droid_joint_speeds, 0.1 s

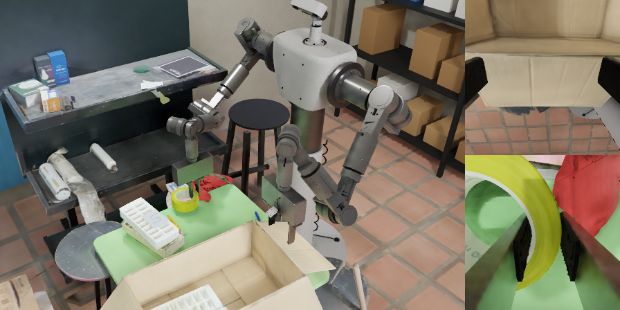R joints 146 -99 -116 -59 18 114 119, 489 -113 52, -1 0 -100, -100 -1 1, 21. L joints -133 -76 115 -113 -45 141 -47, 472 419 251, -1 0 -100, -3 -100 0, 94. Camera 1255 1299 1341, -46 -68 -56, -83 56 0

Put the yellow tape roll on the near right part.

[0.02, 0.00, 0.01, -0.03, 0.01, 0.04, 0.01, 1.00, 0.00, 0.00, 0.00, 0.00, 0.00, 0.00, 0.00, 0.00]
